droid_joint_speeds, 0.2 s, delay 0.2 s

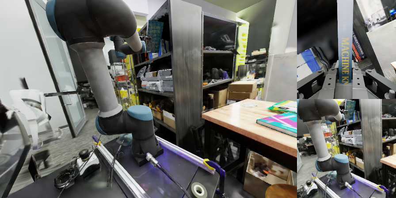R joints -122 -101 102 -177 -149 30, 304 337 606, 100 -2 -4, -4 -89 -45, 19. Camera -163 -421 322, 45 86 -24, 87 -49 -12

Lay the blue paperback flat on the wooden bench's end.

[-0.46, -0.55, 0.31, 1.17, 0.33, 1.22, 0.99]
